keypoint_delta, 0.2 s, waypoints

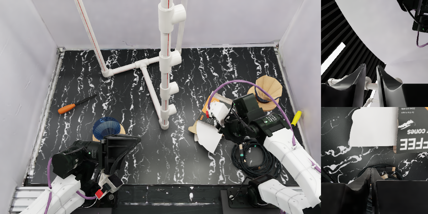R 222 837 363, -39 87 31, 49 -9 86, 0. L -82 616 248, 93 -28 -22, 36 78 51, 17. Camera 976, -2 86 50, 100 2 0

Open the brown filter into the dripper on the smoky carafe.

R496529492496504475494507476 L500500500502503502498496497
